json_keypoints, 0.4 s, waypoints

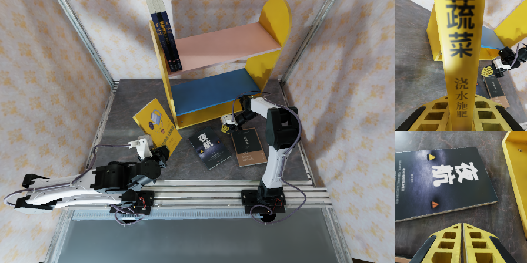R 339 -145 51, -18 71 -68, 94 32 8, 0. L 158 134 239, 84 -34 -42, -7 -84 54, 12. Camera -112 1 854, 48 0 -87, -1 -100 0
{"right": {"points": [360.8, -229.6, 133.2, 329.8, -147.8, 50.5, 348.6, -141.3, 52.2]}, "left": {"points": [57.2, 174.9, 288.5, 157.2, 120.5, 247.2, 159.4, 146.9, 230.0]}}

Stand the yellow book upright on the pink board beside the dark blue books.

{"right": {"points": [350.9, -231.4, 131.1, 310.8, -151.3, 50.5, 329.7, -144.7, 50.2]}, "left": {"points": [61.3, 134.6, 335.7, 174.2, 98.0, 315.3, 176.3, 115.4, 305.6]}}
